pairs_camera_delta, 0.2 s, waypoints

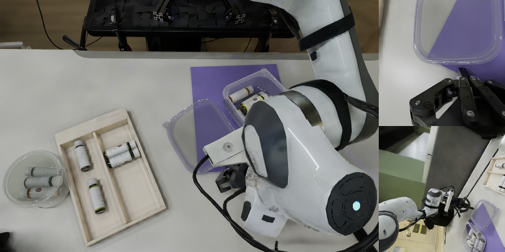R 95 100 611, -24 4 97, 88 -42 23, 0. Camera 617, 1 -46 -89

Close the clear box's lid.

position x=-2 y=+1 z=+0 rotation rx=+0.0 ry=+0.6 rz=+0.1 grip=-1
